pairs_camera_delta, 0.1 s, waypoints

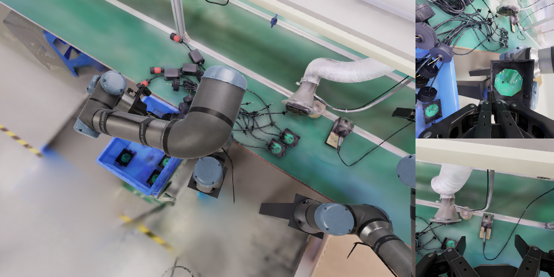R 669 -70 692, 17 -18 97, 94 33 -10, 88. L -184 -58 909, 73 44 53, 50 19 -84, 3. Camera 1239, 0 -30 -96

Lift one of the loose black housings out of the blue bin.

L: position x=+50 y=-24 z=-36 rotation rx=-5.1 ry=+8.7 rz=-5.2 grip=-3
